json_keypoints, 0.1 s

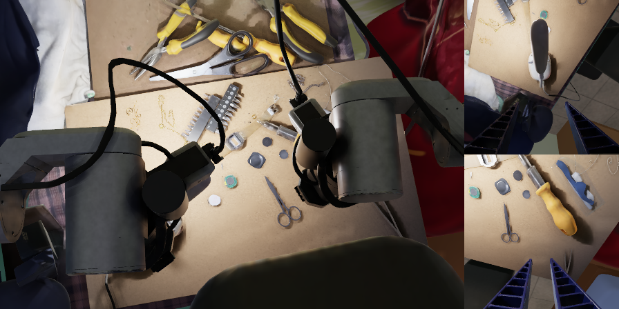R 226 -153 97, -1 1 -100, 33 -95 -1, 28. L 220 123 217, 0 -1 -100, -91 -42 0, 69. Camera 157 16 1033, 15 -3 -99, -20 -98 0
{"right": {"points": [226.7, -153.9, 217.1, 218.2, -130.5, 97.2, 233.8, -175.8, 96.9]}, "left": {"points": [220.1, 124.0, 336.5, 180.1, 104.4, 216.5, 260.9, 142.2, 216.5]}}

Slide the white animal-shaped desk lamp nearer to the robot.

{"done": true}
